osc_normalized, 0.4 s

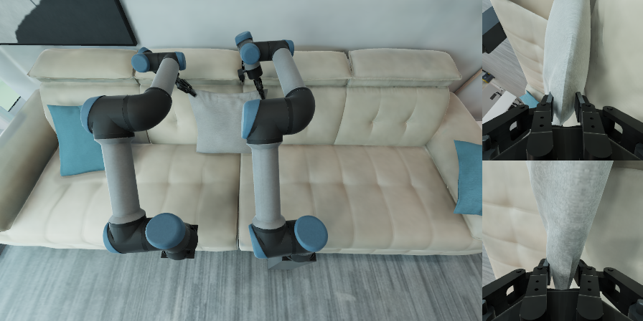R 707 -110 726, -27 -36 -89, 94 8 -32, 23. L 712 253 732, -26 -78 -57, 87 6 -49, 24. Camera -158 -14 1501, 51 1 -86, 2 -100 0

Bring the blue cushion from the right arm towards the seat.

[0.004, 0.002, -0.001, -0.003, 0.001, -0.003, -1.00, 0.000, -0.005, -0.003, 0.003, 0.009, -0.002, -1.00]
